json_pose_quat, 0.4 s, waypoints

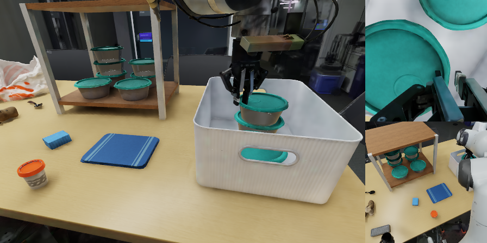R 701 -132 130, 0 0 -100, -77 64 0, 24. Camera 174 -316 338, 71 54 -46, 59 -80 -2
{"arm": {"position": [0.701, -0.132, 0.130], "rotation": [0.000, 0.424, -0.906, 0.000], "gripper": 0.024}}

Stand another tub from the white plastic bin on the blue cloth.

{"arm": {"position": [0.702, -0.132, 0.128], "rotation": [-0.001, 0.423, -0.906, 0.000], "gripper": 0.000}}
